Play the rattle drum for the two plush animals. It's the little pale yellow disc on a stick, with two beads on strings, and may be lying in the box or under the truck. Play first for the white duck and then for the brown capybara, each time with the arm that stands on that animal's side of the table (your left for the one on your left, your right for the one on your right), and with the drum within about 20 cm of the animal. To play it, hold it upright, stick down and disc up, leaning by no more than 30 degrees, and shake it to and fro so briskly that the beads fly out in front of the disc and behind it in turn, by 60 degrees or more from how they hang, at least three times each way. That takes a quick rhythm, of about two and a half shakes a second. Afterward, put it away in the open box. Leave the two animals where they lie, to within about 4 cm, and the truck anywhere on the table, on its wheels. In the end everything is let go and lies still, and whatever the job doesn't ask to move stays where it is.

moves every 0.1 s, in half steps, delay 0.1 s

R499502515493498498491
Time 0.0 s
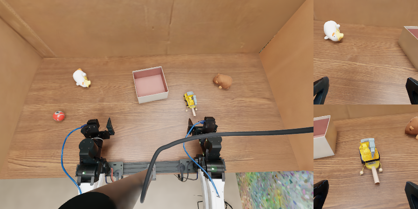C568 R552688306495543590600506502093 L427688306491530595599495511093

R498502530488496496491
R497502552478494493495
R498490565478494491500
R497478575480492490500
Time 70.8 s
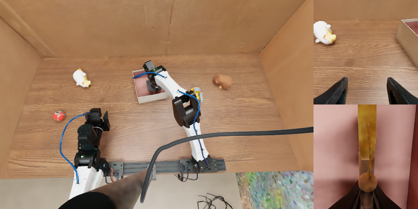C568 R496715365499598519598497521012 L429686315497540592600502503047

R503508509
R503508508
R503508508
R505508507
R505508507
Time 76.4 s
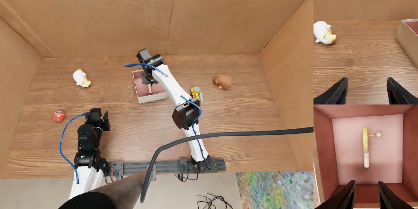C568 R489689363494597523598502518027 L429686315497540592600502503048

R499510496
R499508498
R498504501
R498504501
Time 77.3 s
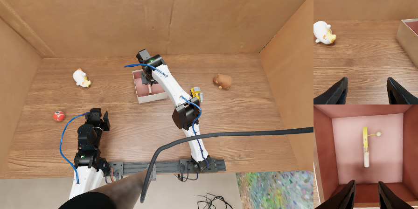C568 R489689362494597523598502518027 L429686315497540592600502503048

hold
hold
hold
hold
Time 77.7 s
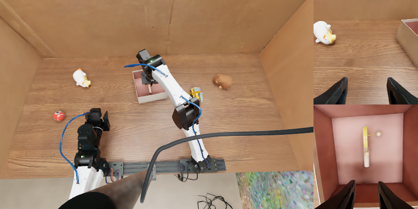C568 R489689362494597523598502518027 L429686315497540592600502503048

hold
hold
hold
hold
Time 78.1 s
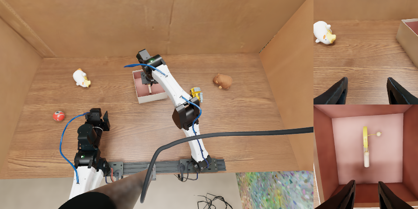C568 R489689362494597523598502518027 L429686315497540592600502503048

done
